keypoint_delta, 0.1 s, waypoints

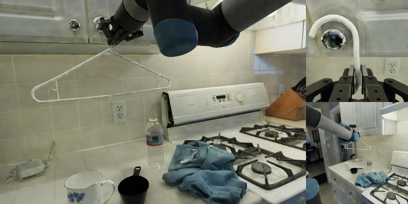R -115 -98 605, -54 35 76, 83 11 54, 8. Camera 359, -1 16 99, 100 4 0

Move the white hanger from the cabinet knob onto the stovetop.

R535477465511521496499519488
